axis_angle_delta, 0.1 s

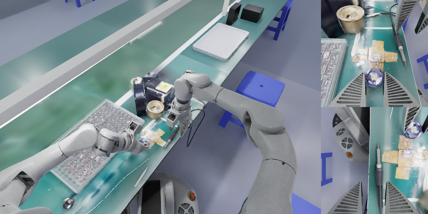R 568 -125 58, 1 5 -100, 57 82 5, 54. L 509 39 40, 47 -34 -81, -57 -82 1, 42. Camera -57 -30 951, 66 -1 -75, -2 -100 0

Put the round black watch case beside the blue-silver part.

right position: 1.0 0.9 0.5; rotation: -0.32 -0.18 0.93 2.8; gripper: 5.5
left position: 0.9 0.0 0.1; rotation: 0.11 -0.89 0.45 0.5; gripper: 3.1
